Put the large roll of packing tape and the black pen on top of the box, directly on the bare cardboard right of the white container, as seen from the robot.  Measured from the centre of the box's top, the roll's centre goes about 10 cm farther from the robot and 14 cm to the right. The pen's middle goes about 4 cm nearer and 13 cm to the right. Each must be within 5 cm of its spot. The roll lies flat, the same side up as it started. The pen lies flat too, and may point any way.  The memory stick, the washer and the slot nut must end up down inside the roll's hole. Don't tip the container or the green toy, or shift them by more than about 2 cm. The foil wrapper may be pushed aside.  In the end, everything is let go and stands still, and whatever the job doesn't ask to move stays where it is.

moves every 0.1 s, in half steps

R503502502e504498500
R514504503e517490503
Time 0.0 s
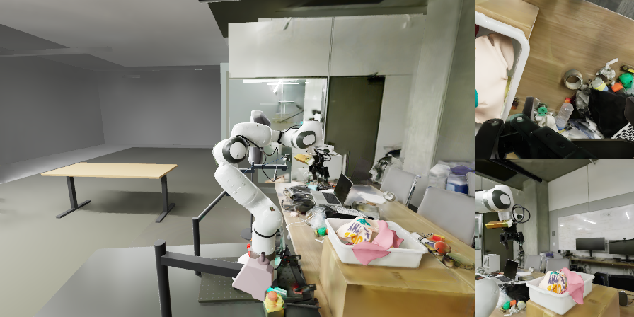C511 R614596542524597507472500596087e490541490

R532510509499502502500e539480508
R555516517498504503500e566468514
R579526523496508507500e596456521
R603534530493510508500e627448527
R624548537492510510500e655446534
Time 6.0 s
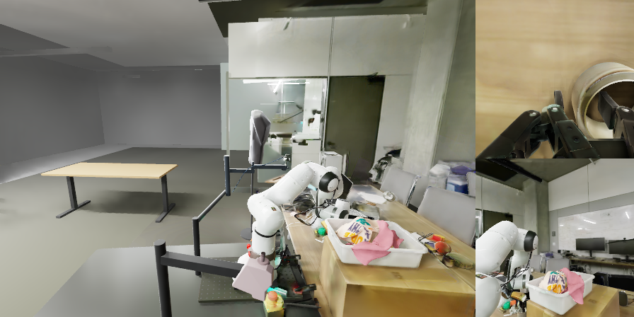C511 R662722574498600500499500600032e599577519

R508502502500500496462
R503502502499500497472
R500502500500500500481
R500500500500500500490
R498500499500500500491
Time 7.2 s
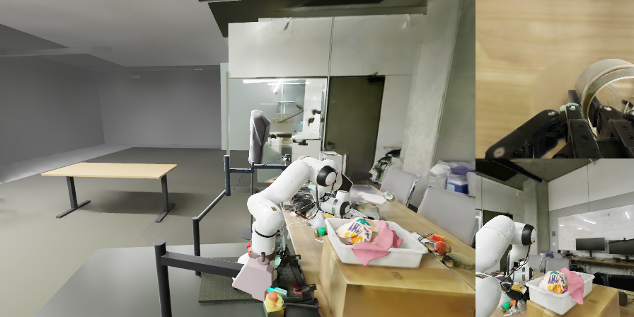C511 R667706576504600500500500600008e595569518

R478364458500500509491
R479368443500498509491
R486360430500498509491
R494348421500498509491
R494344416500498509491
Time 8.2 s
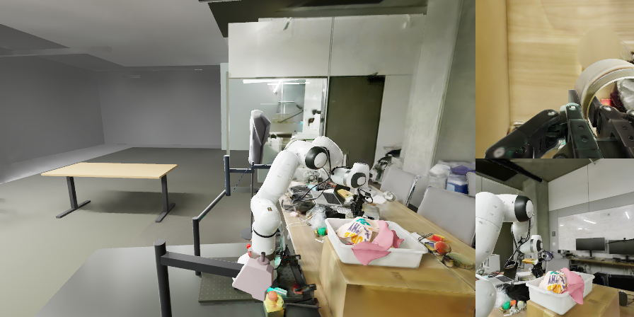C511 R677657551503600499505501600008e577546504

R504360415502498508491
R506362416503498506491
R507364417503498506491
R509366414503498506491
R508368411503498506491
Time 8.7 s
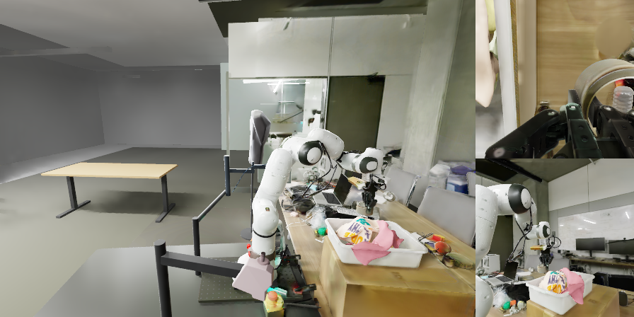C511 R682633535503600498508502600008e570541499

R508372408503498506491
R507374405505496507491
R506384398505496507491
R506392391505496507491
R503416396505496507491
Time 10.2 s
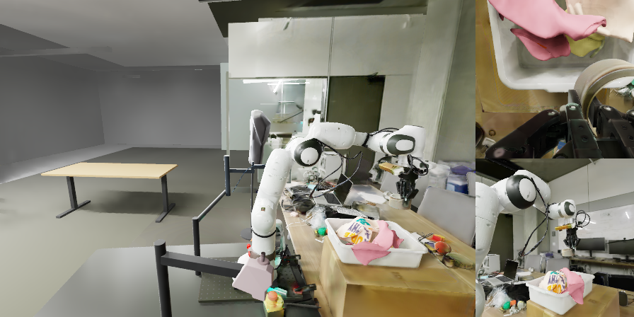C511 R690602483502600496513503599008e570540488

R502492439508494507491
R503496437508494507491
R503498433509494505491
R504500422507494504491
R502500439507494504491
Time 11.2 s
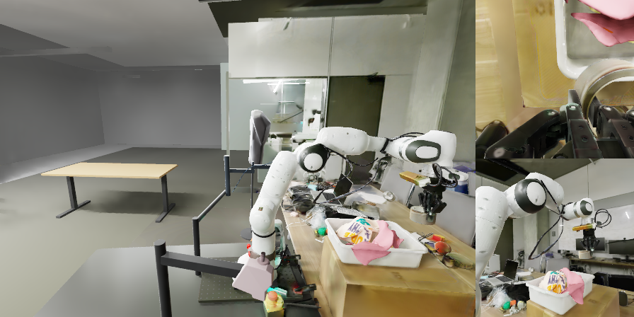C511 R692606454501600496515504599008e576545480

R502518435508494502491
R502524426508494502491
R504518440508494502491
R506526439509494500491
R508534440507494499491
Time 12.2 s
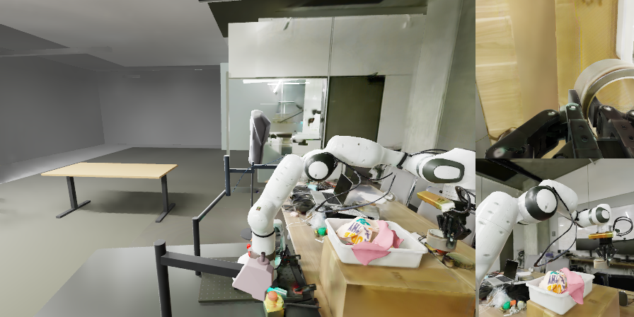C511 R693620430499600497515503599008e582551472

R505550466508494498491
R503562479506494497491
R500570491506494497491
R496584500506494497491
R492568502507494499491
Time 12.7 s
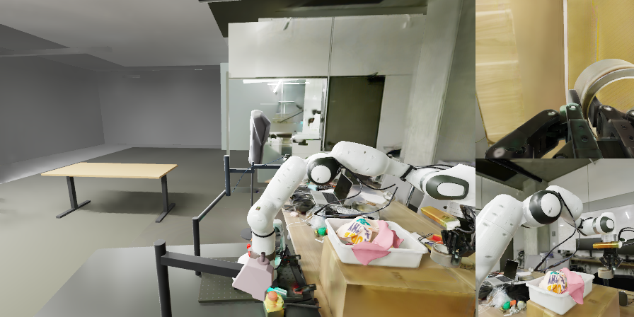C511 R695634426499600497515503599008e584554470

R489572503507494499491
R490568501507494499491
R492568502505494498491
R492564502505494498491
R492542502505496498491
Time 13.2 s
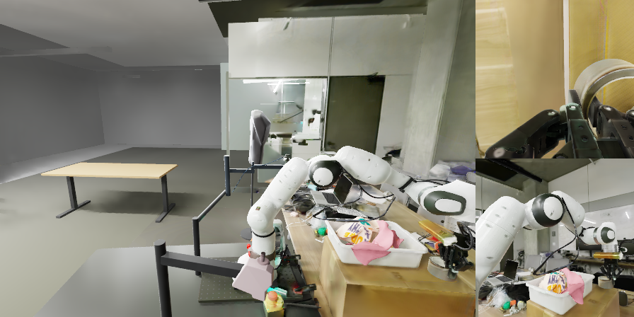C511 R694647426499600498514503599008e586556469

R490532501505496498491
R493526501505496498491
R492524502505496498491
R492524502505496498491
R493522501505496498491
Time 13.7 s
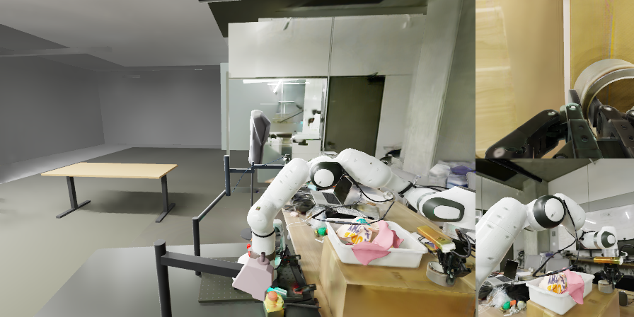C511 R694653426499600498514502599008e587557469

R493520501505496498491
R493516501505496498491
R493514501505496498491
R493512501505496498491
R493510501505496498491
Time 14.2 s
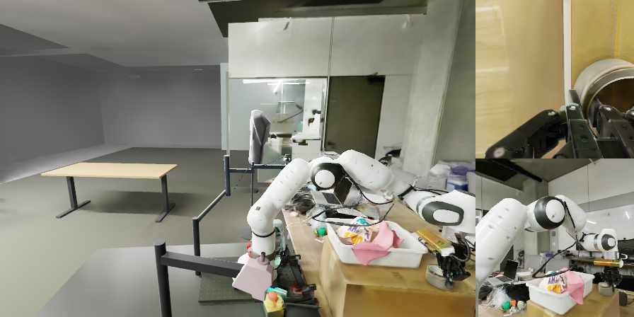C511 R694656426499600498514502599008e587558468

R493506501505496498491
R493504501505496498517
R493506501505496498517
R493506501505496498517
R494504503505496498509
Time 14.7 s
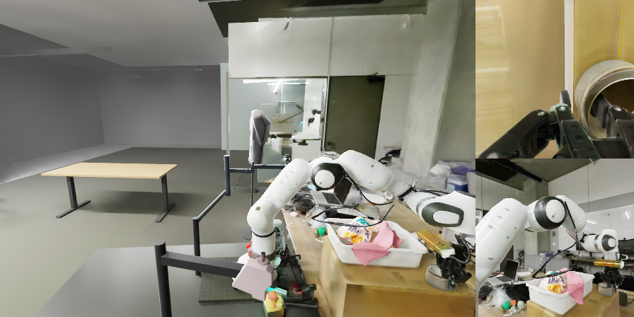C511 R694656425499600498514502599025e587558468

R494502506
R498498508
R498496508
R499494506
R498494503
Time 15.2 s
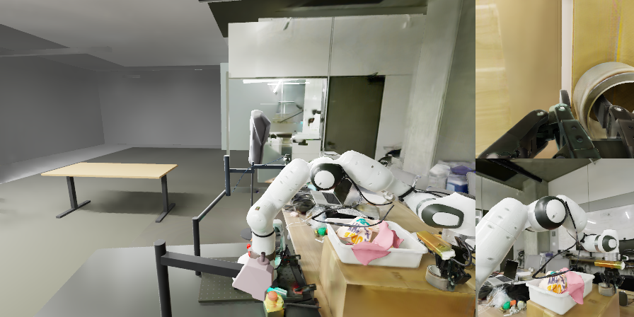C511 R694657426500600500512500599026e587558467

R497494501
R496496500
R496496500
R496498500
hold
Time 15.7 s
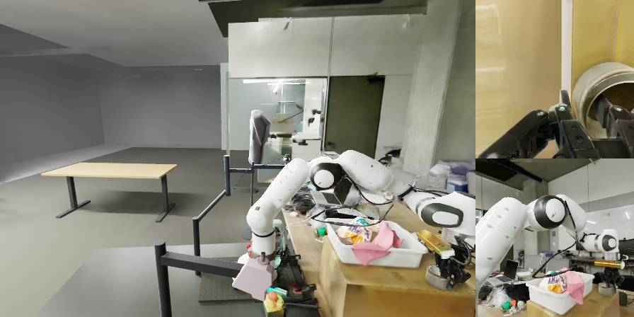C511 R693656426500600500512500599026e587557467

hold
hold
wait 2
R502470501
R503438499
R500394500
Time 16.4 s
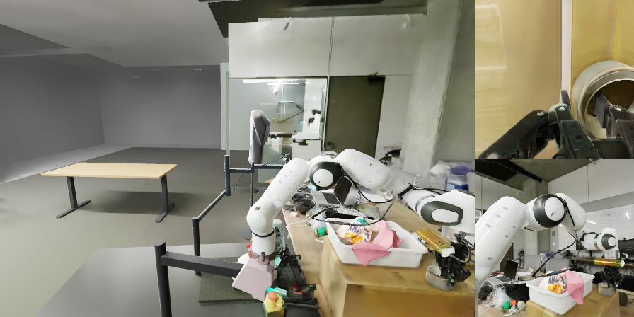C511 R693653426501600500512500599026e585556468

R499360502
R495346518501502503500
R493346537501504503500
R488362567501508503500
R484378590498512503500
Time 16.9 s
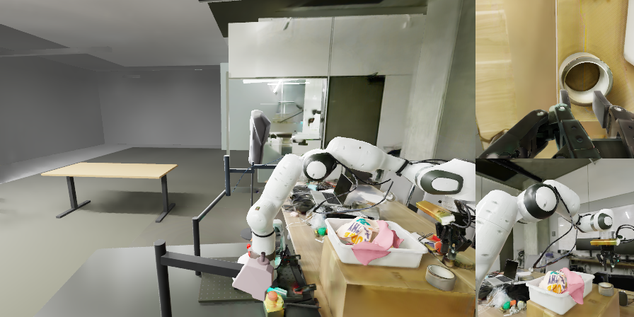C511 R692625431502600500513500599026e579549472

R482408598498514503500
R480430597497514505500
R475448589497514505500
R478470561497512505500
R475478562497512505500
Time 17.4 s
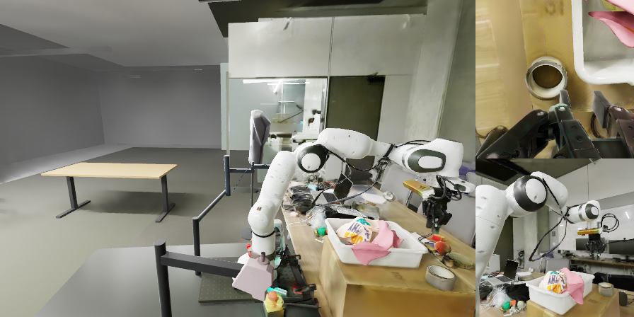C511 R690612448502600499518500598026e574544479

R474482568497514505500
R471480580497514505500
R475484569497512505500
R473486572497514505500
R472490576495514504500
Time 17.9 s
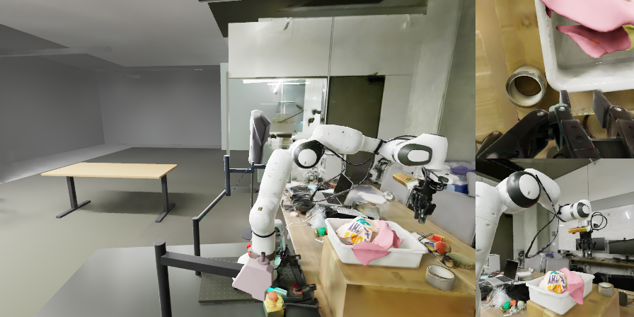C511 R688609462502600499523501597026e570541483

R469492584495516504500
R475494566496514503500
R475496569496514503500
R476498571496514503500
R476502580496516503500
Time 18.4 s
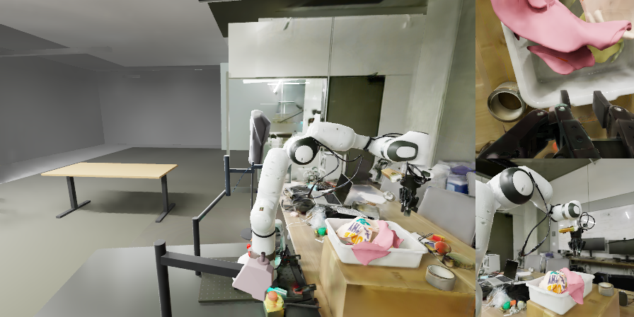C511 R683608476500600498529502596026e565538487

R482502565495514502500
R482504570496514500500
R483506571496514500500
R483508580496516500500
R488508562497514498500
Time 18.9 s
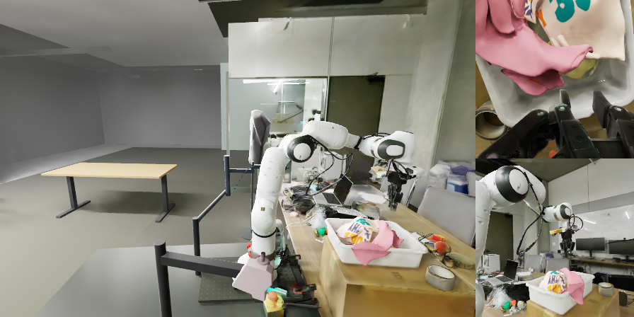C511 R679609492499600497534503594026e562536491

R488510567495514497500
R489512569495514497500
R486514579495516497500
R490510563495514497500
R489514565494514499500
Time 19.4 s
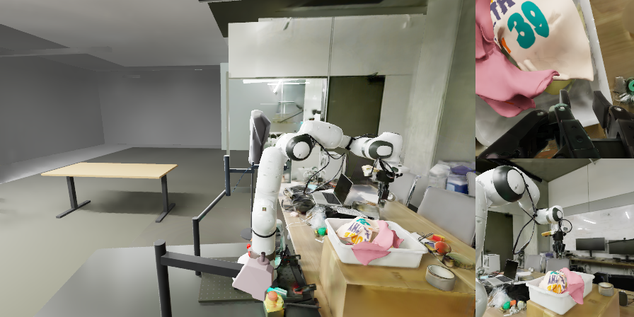C511 R676612506498600497540504592026e560536494

R490516568494514499500
R490520575494516499500
R495516559495514497500
R495520559495514497500
R494524561495514497500
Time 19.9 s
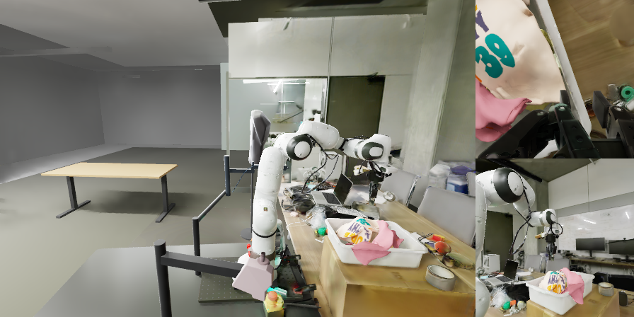C511 R673616519498600496545504589026e559535496

R491528570493516496500
R495522559495512497500
R494528561492512498500
R496534560492514498500
R497542567492516498500
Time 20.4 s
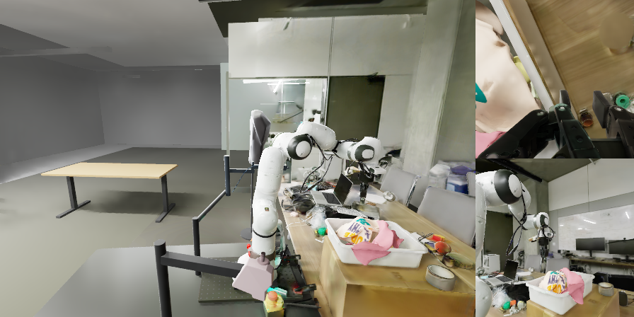C511 R668621533497600496551505586026e559536499

R502538554493512496500
R504544555493512496500
R505548558492512498500
R502556565494514499500
R507546554494512499500
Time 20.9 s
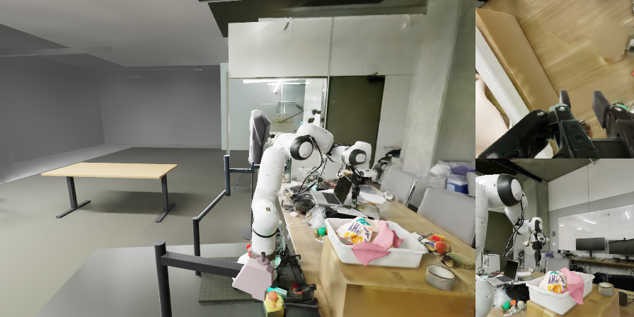C511 R665629544496600495556507583026e561536501

R507550557495512497500
R506552558493512496500
R504558566493514496500
R507548554492512498500
R506552556494510499500
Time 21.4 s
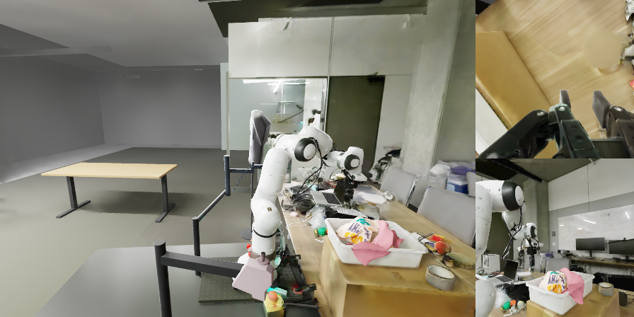C511 R661638555496600493560508579026e565538504

R508554559495512497500
R506560567495512497500
R508550555495510497500
R508552559495510497500
R508554564495510497500
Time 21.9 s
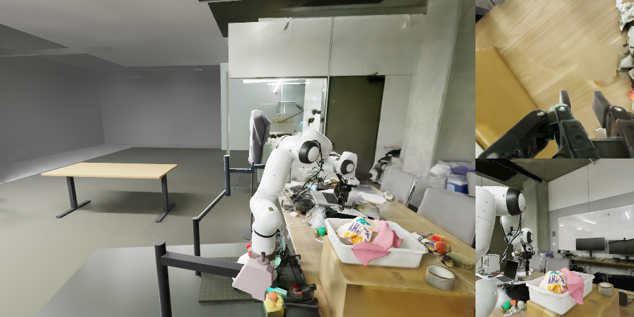C511 R658647566495600493564509576026e569541507

R506560572495512497500
R509550562495510497500
R511554566495510497500
R515556568495510497500
R513562576495512497500
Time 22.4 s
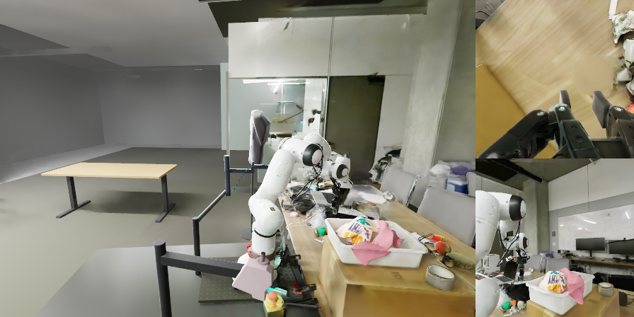C511 R655656576494600492567510573026e573545511

R516552562497510498500
R516556566497508498500
R516560566495508497500
R514568574495510497500
R515558563495508497500
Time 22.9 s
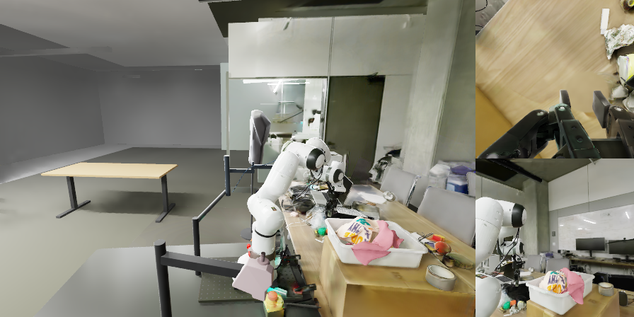C511 R652665587493599492570511571026e578550516

R514562565496506495500
R516566566496504495500
R516574571496504495500
R518562558496504495500
R518570558496504495500
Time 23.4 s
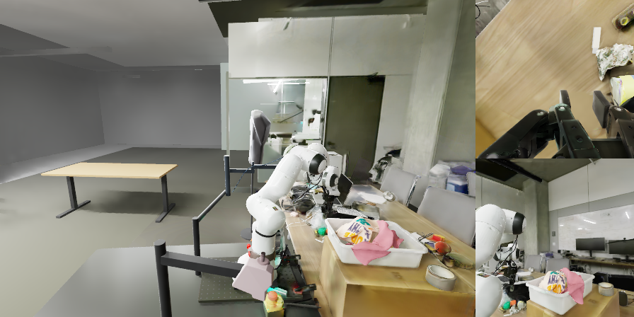C511 R649675597493599492570511571026e583557522

R518574558496504495500
R515582563496504495500
R516568553496504495500
R516576553496504495500
R517582551494504494500
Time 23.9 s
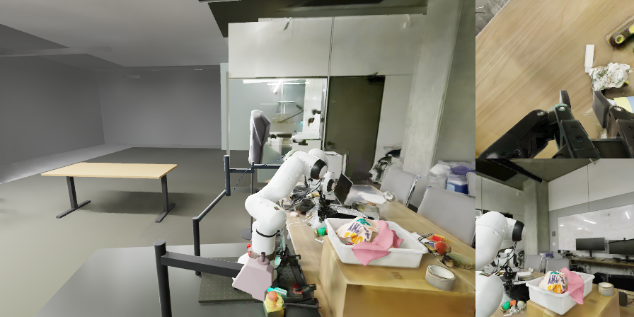C511 R646686606492599492570511571026e587565528

R516592553495504493500
R519578545495504493500
R518586538494504494500
R520586530494504494500
R520584525495504493500
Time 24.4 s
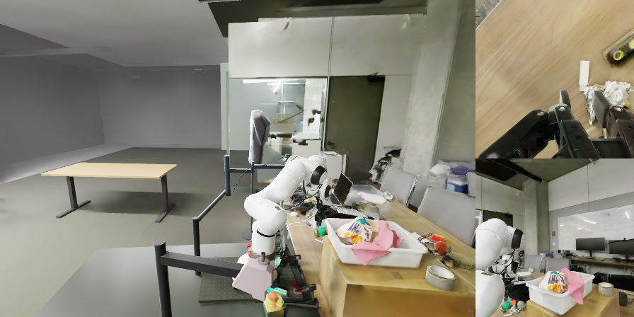C511 R645699612492599492570511570026e589573533

R521580521495504493500
R520568518495502493500
R522558514495502493500
R522550510495502493500
R522544505495504493500
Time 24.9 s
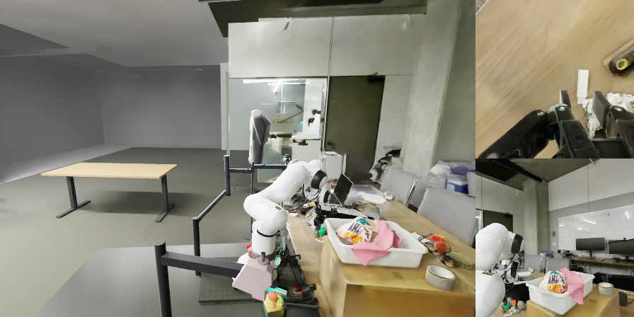C511 R644708614492599492570511570026e591579536

R522542505495504493500
R520540504495502493500
R520540504495502493500
R520540504495502493500
R520536504495502493500
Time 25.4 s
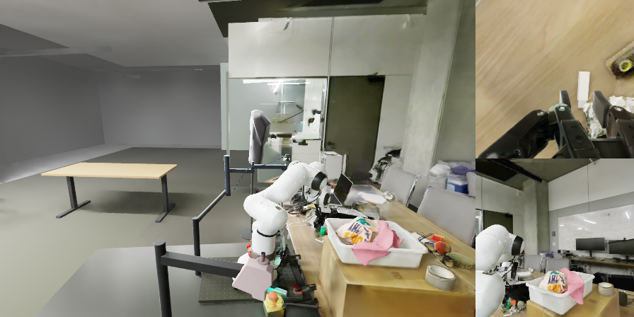C511 R644711613492599493571511570026e592581536

R520530504495502493500
R519526506494502494500
R519522506492502493500
R518520505492502493500
R517520503492502493500
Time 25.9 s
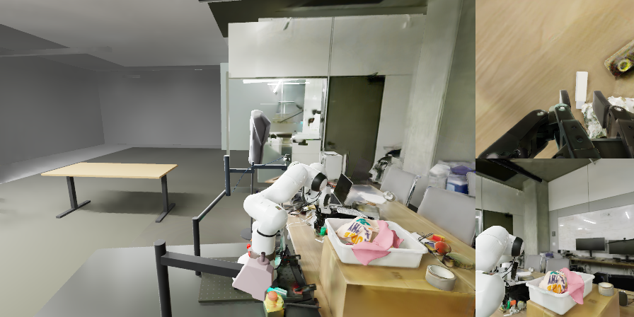C511 R645713614493599492571510570026e592583537

R512518502494502494500
R511512501
R507504499
R505498498
R502494497
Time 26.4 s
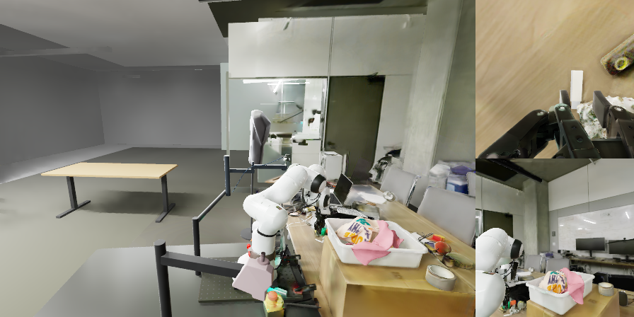C511 R647716614495599490572510569026e592586539

R499494497
R497496498
R495498497
R495498497
R495498497
R495498497
R495498497
R495498497
R497514496
R497530496
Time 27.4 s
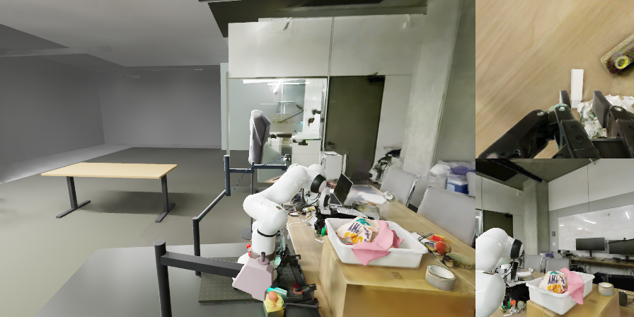C511 R647716614495599490572511569026e592586539

R500542496500502500500
R505550498
R509546500
R512540507
R516534511505502496500
